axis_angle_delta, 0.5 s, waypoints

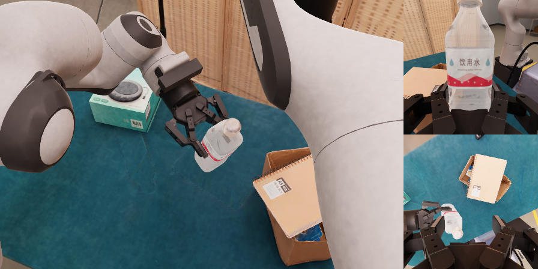R 526 -42 523, 0 1 -100, -43 -90 0, 70. L 482 74 279, -44 -83 -35, -88 48 -3, 53. Camera -1 -119 1001, 55 25 -80, 42 -91 0

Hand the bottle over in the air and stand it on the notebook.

right position: 0.0 0.0 -1.3; gripper: 7.0
left position: 2.8 -6.7 2.1; rotation: -0.79 0.60 -0.10 13.4; gripper: 1.4
